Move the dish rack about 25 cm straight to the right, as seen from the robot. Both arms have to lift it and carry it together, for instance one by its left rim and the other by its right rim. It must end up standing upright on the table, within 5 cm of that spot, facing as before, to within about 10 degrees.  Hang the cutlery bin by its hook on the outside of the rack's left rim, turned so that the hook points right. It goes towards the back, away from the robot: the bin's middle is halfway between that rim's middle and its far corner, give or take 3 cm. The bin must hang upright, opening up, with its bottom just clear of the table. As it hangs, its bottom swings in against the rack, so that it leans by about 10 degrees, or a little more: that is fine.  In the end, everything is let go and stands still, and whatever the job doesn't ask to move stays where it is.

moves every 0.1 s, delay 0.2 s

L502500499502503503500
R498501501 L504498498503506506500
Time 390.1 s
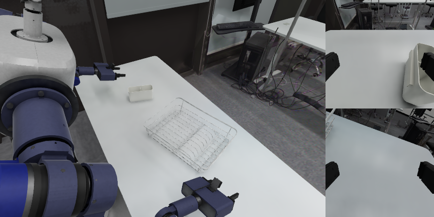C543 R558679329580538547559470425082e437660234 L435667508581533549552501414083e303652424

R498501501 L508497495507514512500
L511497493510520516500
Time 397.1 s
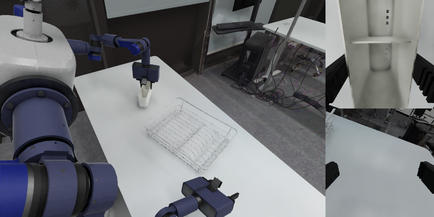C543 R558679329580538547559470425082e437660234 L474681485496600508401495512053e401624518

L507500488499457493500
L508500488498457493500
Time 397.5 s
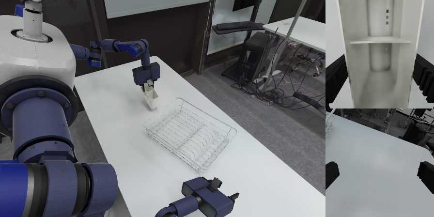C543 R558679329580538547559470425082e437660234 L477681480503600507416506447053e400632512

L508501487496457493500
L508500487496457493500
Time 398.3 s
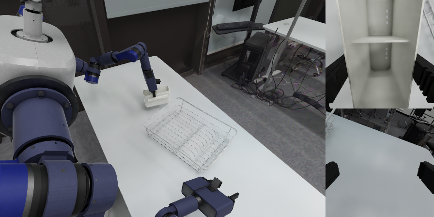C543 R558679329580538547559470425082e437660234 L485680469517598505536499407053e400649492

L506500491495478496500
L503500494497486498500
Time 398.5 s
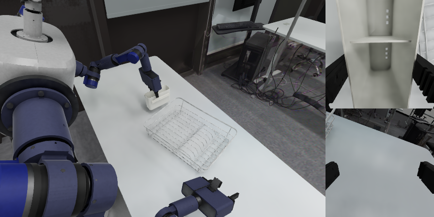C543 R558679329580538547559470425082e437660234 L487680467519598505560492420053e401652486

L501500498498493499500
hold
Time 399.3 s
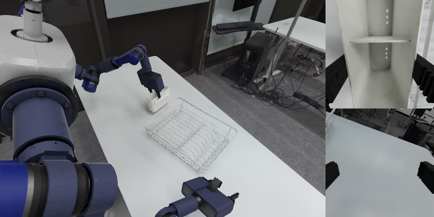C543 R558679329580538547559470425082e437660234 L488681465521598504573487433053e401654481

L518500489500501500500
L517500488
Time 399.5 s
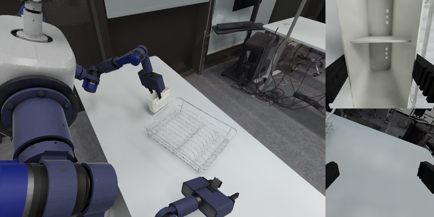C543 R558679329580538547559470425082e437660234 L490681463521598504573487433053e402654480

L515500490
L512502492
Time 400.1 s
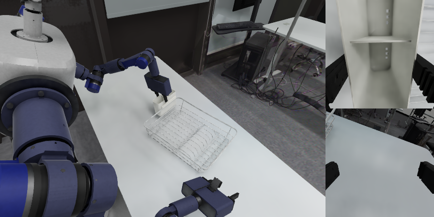C543 R558679329580538547559470425082e437660234 L499682458521598504573487433053e408651476

L501510499
L501508499
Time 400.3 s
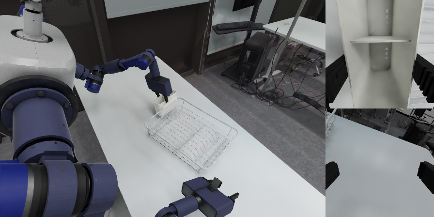C543 R558679329580538547559470425082e437660234 L499683458521598504573487433053e408651475

L500506499
L500502500
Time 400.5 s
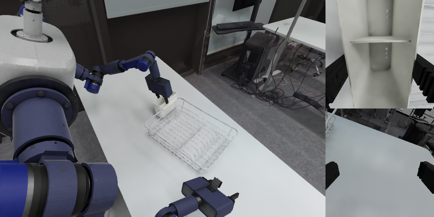C543 R558679329580538547559470425082e437660234 L499685458521598504573487433053e408652475

hold
hold
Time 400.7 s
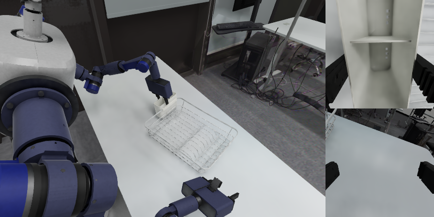C543 R558679329580538547559470425082e437660234 L499686457521598504573487433053e408652475

hold
R502499505500500502500 L500500500500500500514
R505497511499500503500
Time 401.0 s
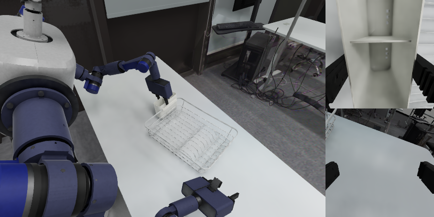C543 R558679329580538547559470425082e437660234 L499686457521598504573487433053e407652475

R510493523498499506492 L500499500500500500515
R513490532498498508492 L500498500500500500507
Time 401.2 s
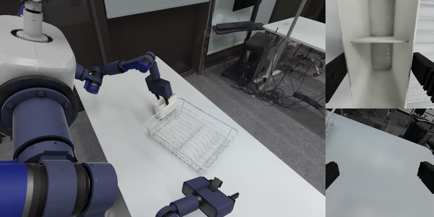C543 R559679330579540546559470425082e439662236 L499686457521598504573487433063e407652475

R516488537498498509489 L498490499
R516490539498498510491 L496482499
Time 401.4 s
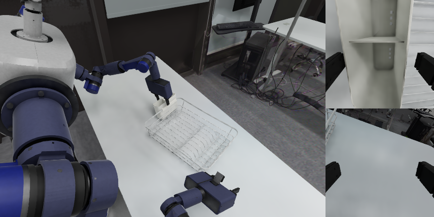C543 R561678335576545546561472426077e445665241 L499686457521598504573487433072e407652475

R517492541498498510489 L491481492498499495496
R517493541498498510492 L486481486496498491500
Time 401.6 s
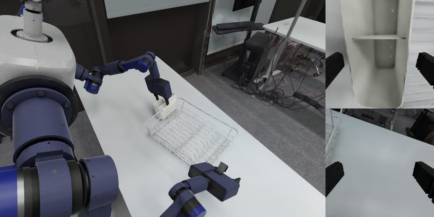C543 R564676343572552546564476427071e455669250 L498685457521598504572488432073e408652475

R517495541498499511489 L478491477493498486489
R517498541498499511491 L475497471491497481489
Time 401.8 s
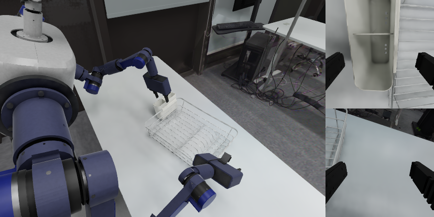C543 R567675351567558546567480429064e464671260 L497679455526596502572482433071e405653474

R517501541498498510488 L472503468489496480489
R517502541498498510491 L471504468489496480489
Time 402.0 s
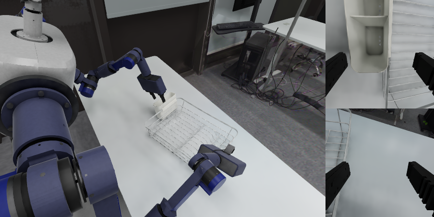C543 R571675362560566545569485429056e475671274 L491677448542591496570465437062e393661471

R516505541498498511489 L473509472490497482489
R516507541498498511492 L476513474491498484489
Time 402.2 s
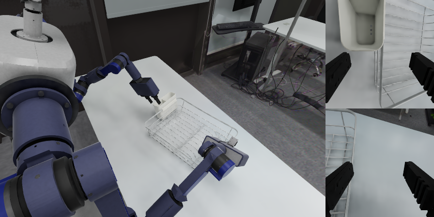C543 R574675368556570545571488430051e481669281 L488677443552585492566454441057e381666469

R515508538498498510490 L478515477491498487489
R514509536498498509492 L479515479492498488489
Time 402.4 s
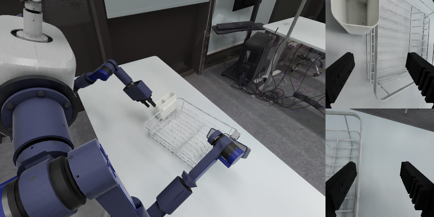C543 R577677376549575545572493431044e487667291 L483678437564576487560441446050e365670465

R510507526498499507494 L484512485494499491489
R507504517499499504500 L488509489496499494492
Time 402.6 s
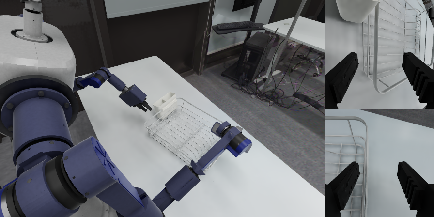C543 R580679384543579544574497432038e493663299 L479681433571568484554432451043e351671461

R503501508 L495503495498499497500
R500500503 L497502498
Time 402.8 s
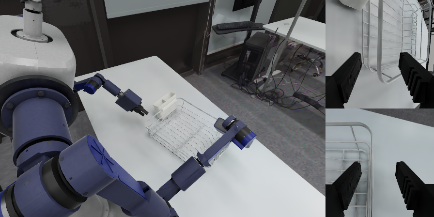C543 R582681389539581543574500433035e496660304 L476684429575563482550427454036e341670459

hold
hold
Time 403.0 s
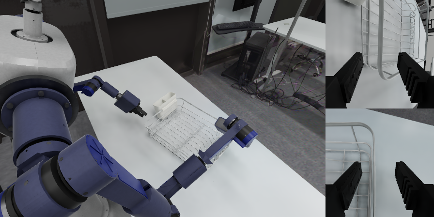C543 R583681390538582543575500433034e497659305 L474685428576562481549426455034e338670457

hold
hold
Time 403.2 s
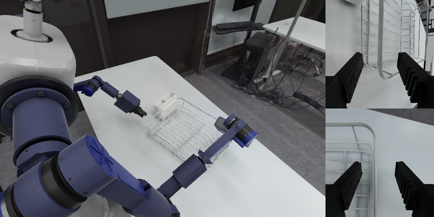C543 R582681390538582543575501433034e497659305 L474685428576562481549426455034e338670457

R501504503 L504503500
R503508506500499500500 L508505500
R504513510500498500491 L512508500500501500491
R506516512500498500491 L514510499500501500491
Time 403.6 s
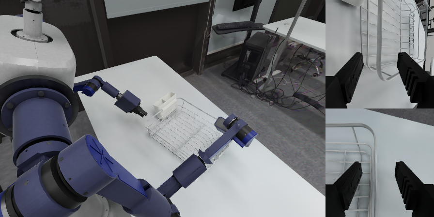C543 R583682391538582543575500434034e497659306 L475685428576562481549426455034e339670458

R506517510500499500489 L514510498500500500489
R506515508500500500492 L514510497500500500492
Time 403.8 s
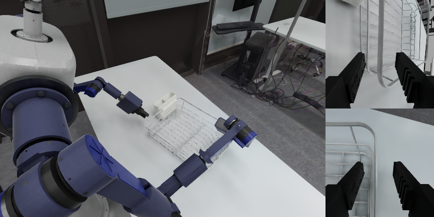C543 R584685393537582543576500435029e497659306 L478687428576562481549426455028e341670458

R505511506500500500493 L510507498500500500493
R504508505 L507505498
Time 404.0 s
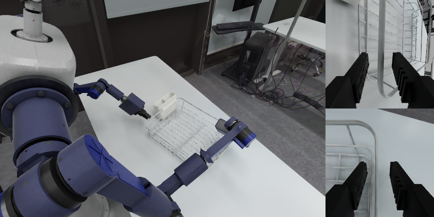C543 R585689395537582544576500435022e498658307 L481689428576562481549426455022e343670458

R502504503500500500481 L503502499500500500481
R500501501500500500483 L501500500500500500482
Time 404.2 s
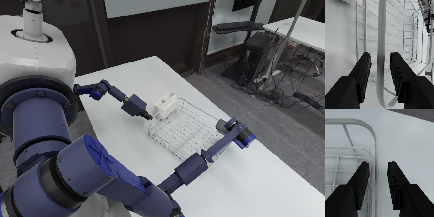C543 R586691396537582544576501435018e498658308 L483691427576562481549426455019e345671457

R499500500500500500494 L500500500500500500494
L500500500500500500494
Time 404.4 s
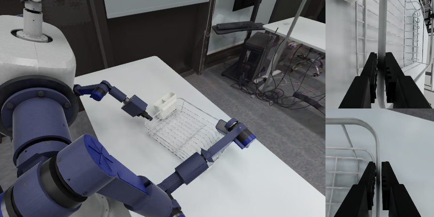C543 R586692397537582544576500435005e498658308 L483691427576562481549426455007e345671457

L500500500500500500494
hold
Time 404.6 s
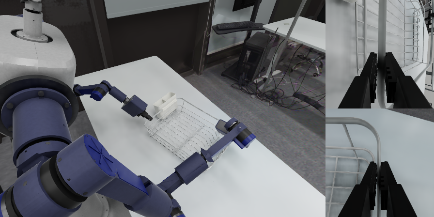C543 R586692397537582544577500436004e498658308 L483691427576562481549426454007e346671457

R500496500 L500496500
R500492500 L500492500
R500485500 L500485500
R501479501 L500479500
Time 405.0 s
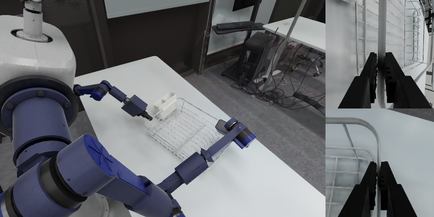C543 R586691397537582544577500436004e498658308 L483691427576563481549426454007e346671457

R501482501 L501482500
R500487500 L501488500
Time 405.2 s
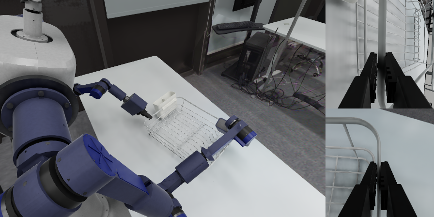C543 R586688397536582543577500436004e499657309 L483688427575563481550426454007e347671457

R500494500 L501494500
R500498501 L500497500
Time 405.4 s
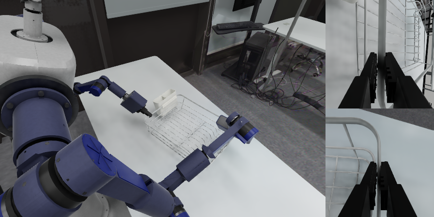C543 R586685397537582543577500436004e500656310 L483684427575563481550426454007e348671456

hold
hold
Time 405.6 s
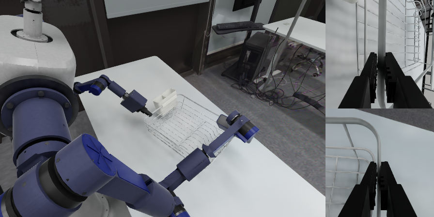C543 R586684396537582543577500436004e500656310 L483684427575563481550426454007e349671456

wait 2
R502499498 L502499498
R503498496 L503498496
R505496491 L505496491
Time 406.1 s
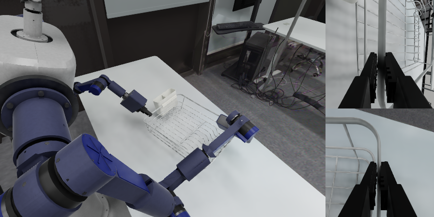C543 R586684397537582543577499436004e500656310 L483683427575563481550426454007e349671456

R506494488 L507494488
R510494483 L510493483
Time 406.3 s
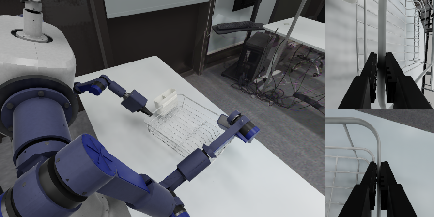C543 R587683396537582543577500436004e500656309 L484683426575563481550426454007e350671455

R512494479 L512493479
R515495473 L515494474
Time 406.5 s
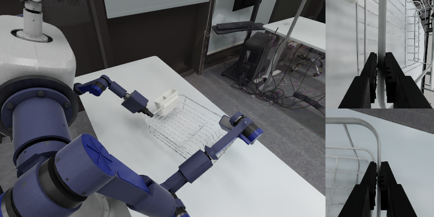C543 R589681392537582544577500436004e502656307 L486681423575563481550426454007e353671452

R517496469 L518496469
R520498465 L521497464
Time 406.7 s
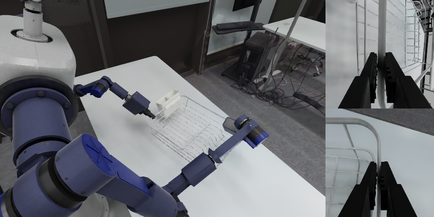C543 R592680387537582544577500436004e504656304 L489680417575563481550426454007e357671448

R522500461 L522498462
R522500460 L523498460
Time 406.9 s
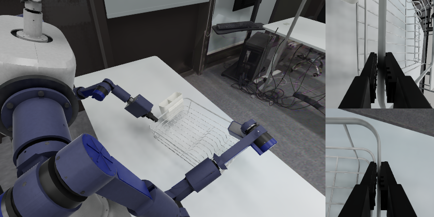C543 R595680381537582544577500436004e505656301 L492680412575563481550426454007e360671444

R522500460 L523498460
R522501461 L523499461
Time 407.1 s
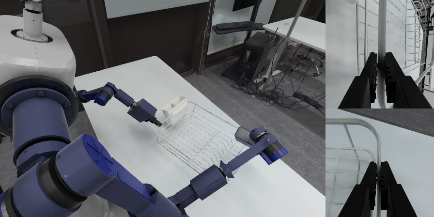C543 R600679373537582544577500436004e507656297 L497680404575563481550427454007e365670438

R522502461 L522500462
R519506465 L520504465
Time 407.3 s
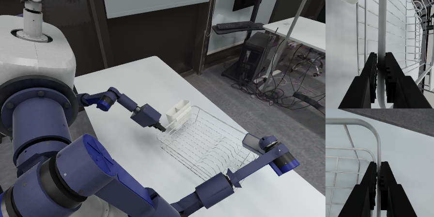C543 R605679365537582544577500436004e510655292 L502680396575563481550427454007e370668432

R517509469 L518507469
R515512474 L515510474
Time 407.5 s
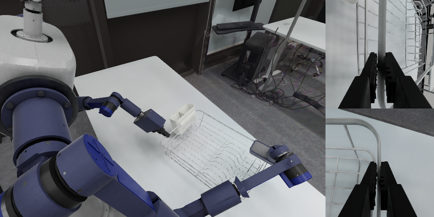C543 R609680357537582544577500436004e512655288 L506681388575563481550426454007e374666427

R512514478 L512513478
R509514483 L510513483e512498503
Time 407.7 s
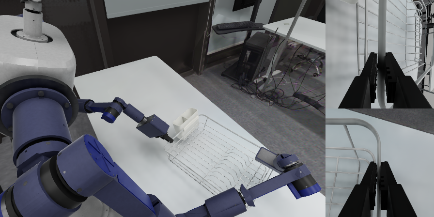C543 R613682351537582544577500436004e513654285 L510683382575563481550426454007e376665423

R507514487 L508513486e512499508
R505513492 L506512493
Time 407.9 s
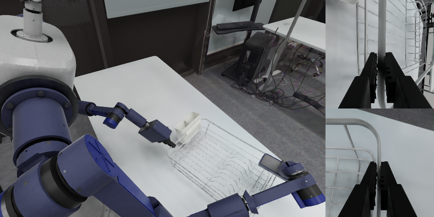C543 R615685347537582544577500436004e513654282 L512686377575563481550426454007e379664422

R502512495 L503511496
R500509498 L501508498
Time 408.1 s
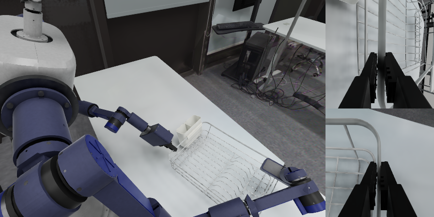C543 R617688345537582544577500436004e513655281 L514689375575563481550426455007e381664423

R500507499 L501507499
R500505500 L500505500e505502510
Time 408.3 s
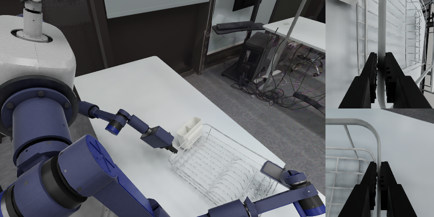C543 R617690344537582544577500436004e512655281 L514691374576563481550426454007e381663423

R500504500 L500503500e505502512
hold
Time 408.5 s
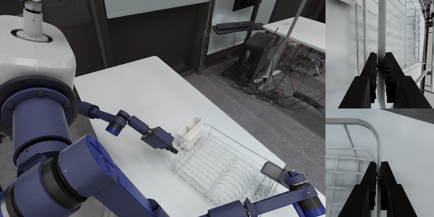C543 R618690344538581544577499436004e512655281 L514691374576562481549426454007e382664424

hold
hold
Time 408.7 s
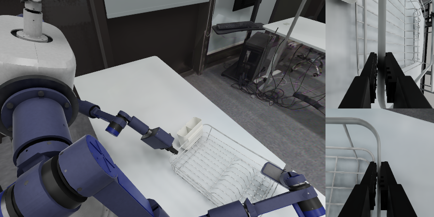C543 R618691344538582544577499436004e512655281 L515691374576562481549426454007e382664426

hold
R499500499500500500514 L500500500500499500514
R499499499500500500514 L499500500500499500510
R500499500500500500516 L499499500501501500513
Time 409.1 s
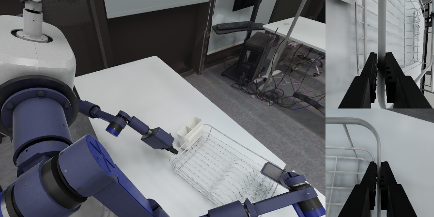C543 R618691344538582544576499436006e512655281 L515691374576562481550426455009e382664426

R499499500500500500508 L499499500500501500507
R497493496500499500506 L494495502500500500506e499503508
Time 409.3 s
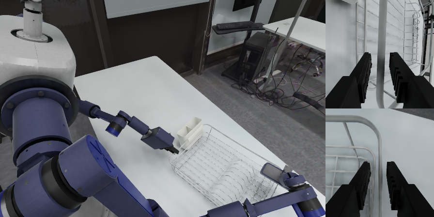C543 R617692344537582544576500435019e512655280 L515691374576562481550425456019e382664426

R495488493 L489492503e496504509
R492480489499500500506 L483485505501500500506
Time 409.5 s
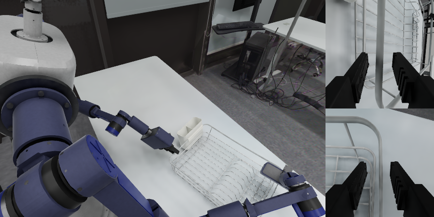C543 R617691343537582544576500435025e512655280 L514690374576562481549425455024e382664426

R489474487499500500505 L477480506501500500505
R488470486500500500509 L475478506501500500510
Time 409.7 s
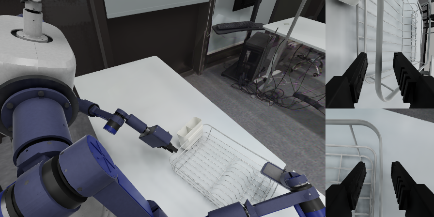C543 R615686341537582544576500436029e512655278 L511686375576562481549425455028e380665428

R488469486500500500507 L475476507500500500508
R492477489500500499506 L482481505500500500506
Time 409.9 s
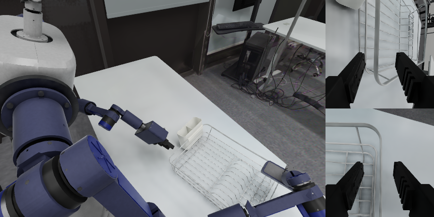C543 R612680338537582544576500435035e512655276 L506681376576562481549425455035e377666429

R495484493 L488488503
R497493496 L494495502
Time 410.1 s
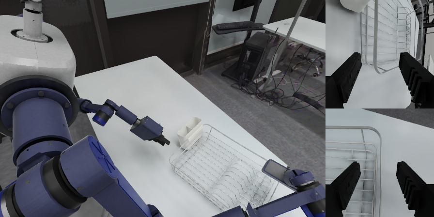C543 R611675337537582544576500435038e512655274 L502677377577561481549425456038e375666429

R499498498 L498499501
hold
